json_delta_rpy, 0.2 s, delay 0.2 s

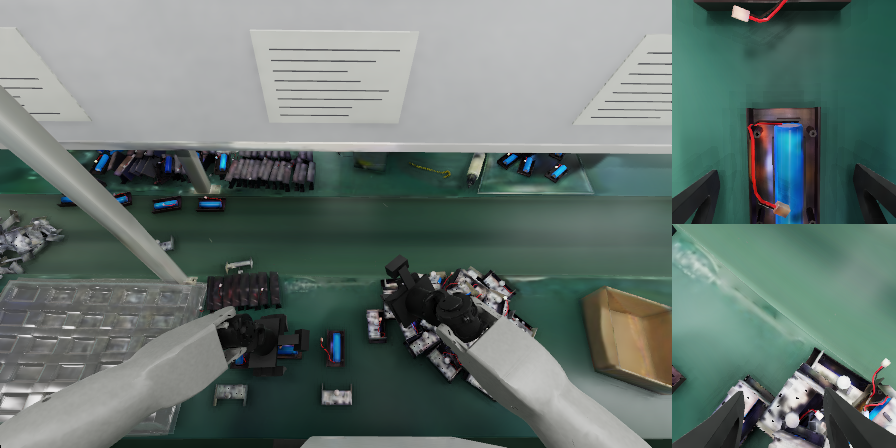R 409 -76 133, 49 41 -77, 64 -77 0, 48. L 297 182 24, -1 -34 -94, -100 1 1, 86. Base. Head 0 60. Camera 163 62 878, 49 -1 -87, 0 -100 1

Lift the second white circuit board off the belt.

{"right": {"grip": 0.56}, "left": {"position": {"x": 0.0, "y": -2.7, "z": 7.8}, "rotation": {"roll": -0.4, "pitch": -0.2, "yaw": -0.2}, "grip": 1.00}}
